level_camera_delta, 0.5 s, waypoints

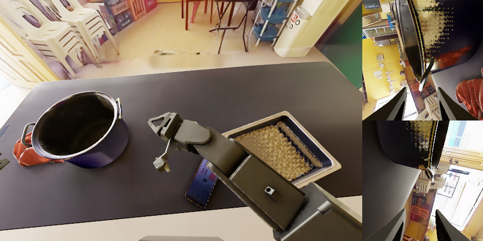R -88 361 219, -82 32 48, -34 -94 4, 38. L -511 368 123, 53 35 77, -31 93 -21, 39. Camera 564, -2 84 55, 100 3 0

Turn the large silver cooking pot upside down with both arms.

R473502509507489487499 L469493546507503510501
